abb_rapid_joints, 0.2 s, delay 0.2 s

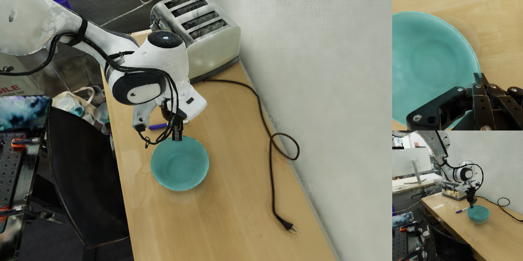R joints 13 41 -4 -104 -14 142 20, 639 84 86, 1 -17 -99, 0 99 -17, 2. Camera 667 -263 804, 3 45 -89, 100 -6 0
MoveAbsJ [13.1,40.6,-3.9,-103.6,-14.0,141.9,20.0], vmax, fine, tool0;
g_MoveTo 2.4;

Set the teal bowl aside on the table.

MoveAbsJ [13.1,38.8,-3.7,-104.7,-13.9,140.6,19.4], vmax, fine, tool0;
g_MoveTo 0.4;
